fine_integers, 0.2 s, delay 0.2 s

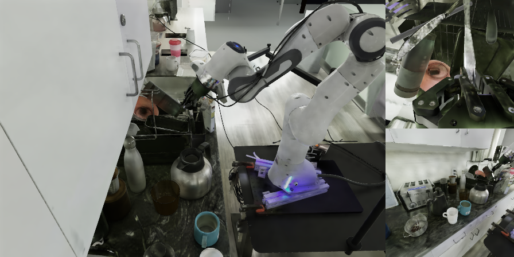R 456 -135 395, 55 -16 -82, -4 97 -22, 19. Camera 424 780 993, -1 -79 -62, -100 1 0
45617,-13501,39458,-1380,25499,-2657,1935

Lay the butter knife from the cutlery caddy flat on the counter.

46107,-11040,51601,-1199,25631,-2618,15
